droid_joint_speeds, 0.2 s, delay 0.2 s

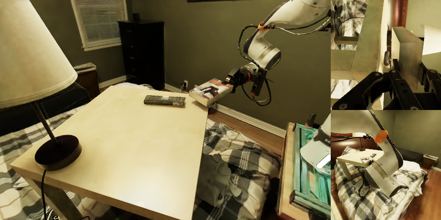R joints 16 12 -48 -144 79 80 -67, 439 40 479, 29 96 -5, -1 5 100, 30. Camera 267 732 818, 49 -66 -57, -82 -57 -4

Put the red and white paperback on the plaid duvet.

[-0.29, 0.29, 0.01, 0.35, -0.05, -0.28, 0.04, 1.00]
